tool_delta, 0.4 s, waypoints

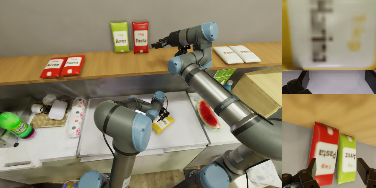R 90 374 732, -66 47 59, -66 0 -75, 66. L 122 959 564, 0 100 0, -76 0 -64, 87. Camera 973, 0 75 66, 100 0 0

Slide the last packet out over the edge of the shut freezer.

R499501499501500500499 L585493500500500500499
